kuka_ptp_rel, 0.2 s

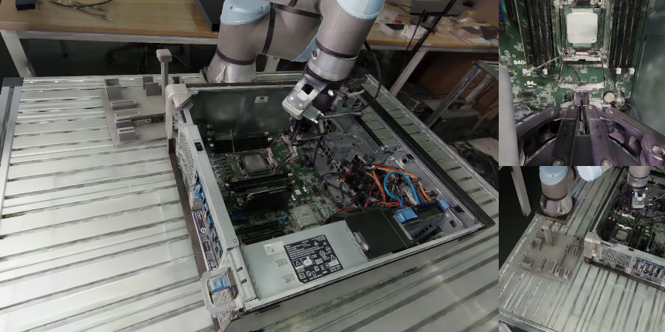R joints 70 -104 141 -128 -89 70, 339 23 90, 0 0 -100, -100 1 0, 1. Camera 699 -318 486, -56 38 -73, 36 91 20

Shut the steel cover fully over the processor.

PTP_REL {A1 -1.94, A2 -0.58, A3 -0.37, A4 0.96, A5 0.04, A6 -1.94}
GRIP(0.2)
